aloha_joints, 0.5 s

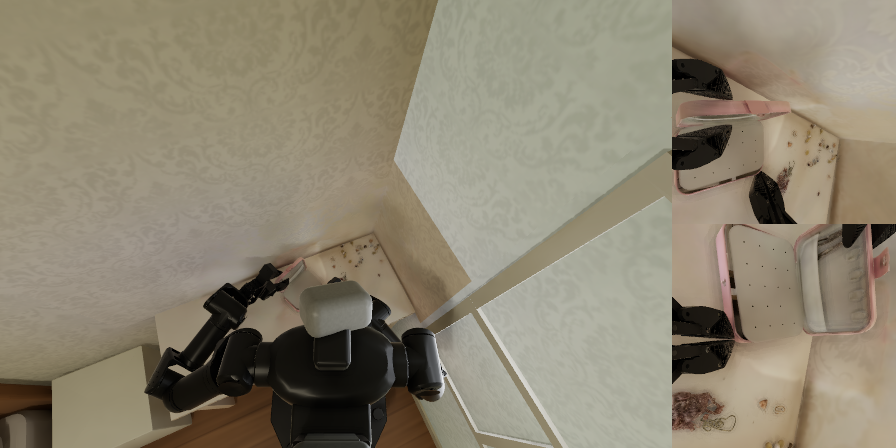R joints 5 -18 37 -119 -11 54 -2, 357 24 22, 54 46 -71, 64 -77 -1, 0. L joints 22 48 1 -140 28 54 -15, 376 195 133, 55 -45 -70, -69 -71 -9, 31. Camera -84 9 1430, 48 -2 -88, 0 -100 2
[0.377, 0.846, 0.021, -2.437, 0.487, 0.943, -0.265, 0.34, 0.088, -0.322, 0.645, -2.084, -0.190, 0.939, -0.033, 0.00]

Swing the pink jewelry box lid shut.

[0.484, 0.868, -0.280, -2.636, 0.179, 0.949, 0.099, 0.27, 0.079, -0.333, 0.654, -2.082, -0.207, 0.936, -0.044, 0.00]
